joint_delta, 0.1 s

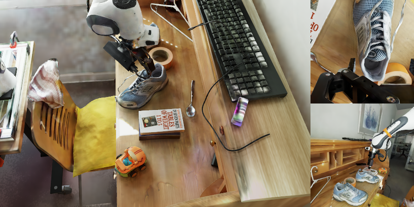R joints -5 19 -4 -116 12 143 -53, 624 -84 307, 13 8 -99, -56 83 -1, 88. Camera 582 -834 1171, 7 55 -83, 99 -12 0

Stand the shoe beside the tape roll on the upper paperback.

R496505506508518499482500
